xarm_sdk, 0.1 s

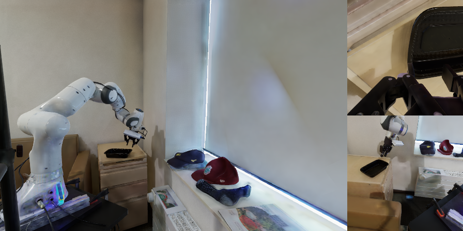R 734 196 89, 9 39 -92, -43 85 32, 46. Camera -366 -812 543, 88 46 -13, 47 -88 1
arm.set_servo_cartesian([733.6, 195.7, 89.4, 160.9, 13.9, -158.0])
arm.set_gripper_position(442)

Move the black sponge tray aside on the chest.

arm.set_servo_cartesian([737.7, 174.3, 74.9, 162.7, 11.5, -158.1])
arm.set_gripper_position(441)
